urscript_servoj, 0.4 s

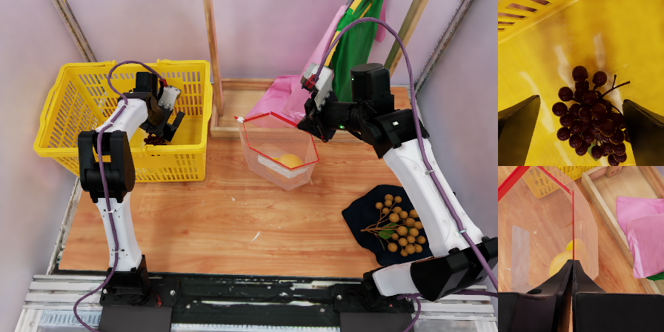R joints 21 80 90 -44 -32 -25, 323 -99 331, 46 75 -48, 87 -49 6, 1. L joints 0 124 97 -37 0 25, 491 326 57, 44 1 -90, -37 -91 -19, 89. Camera -167 0 971, 51 3 -86, 3 -100 -1
servoj([0.3619, 1.3970, 1.5688, -0.7734, -0.5650, -0.4368]) # right
rq_move(251) # right
servoj([0.0052, 2.1597, 1.6981, -0.6475, -0.0055, 0.4416]) # left
rq_move(1) # left

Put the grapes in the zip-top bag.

rq_move(255) # right
servoj([0.0047, 2.2111, 1.6952, -0.6122, -0.0163, 0.4495]) # left
rq_move(0) # left
